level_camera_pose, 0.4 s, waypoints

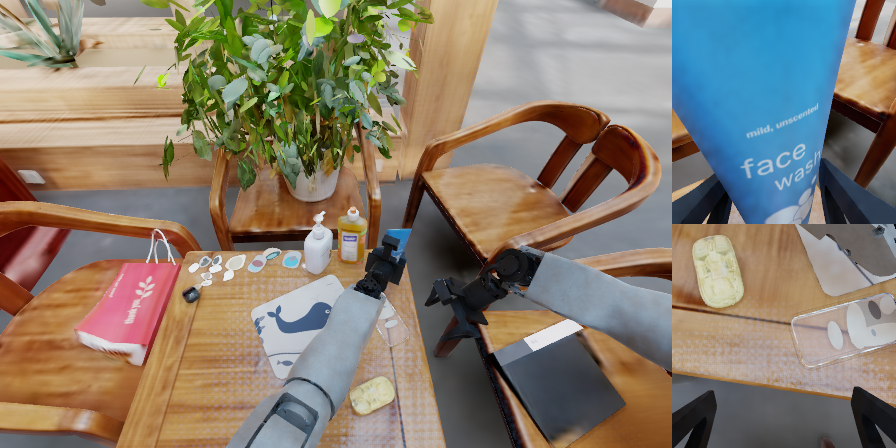R 230 694 361, -60 79 -11, -18 -1 98, 83. L 171 762 610, 46 26 85, 88 0 -47, 50. Base. Camera 829, 0 72 69, 100 0 0
R558673340440579489482499598083 L543691402546526585588500453050 B500500500

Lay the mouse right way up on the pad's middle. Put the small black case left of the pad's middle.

R557674339441580490481499598085 L543689402547526585588499452068
